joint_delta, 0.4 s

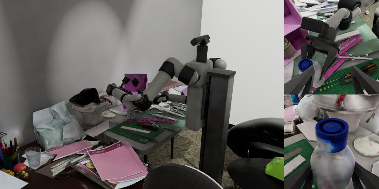R joints 12 22 -21 -119 3 20 -28, 481 30 107, 60 75 -27, 78 -62 -1, 53. L joints -23 44 -21 -101 20 3 -89, 441 81 213, -28 -83 -48, -95 31 0, 55. Camera -665 1463 871, 56 -76 -34, -81 -59 0

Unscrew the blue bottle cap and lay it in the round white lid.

R473584523500550437333460 L500500500500500500500501
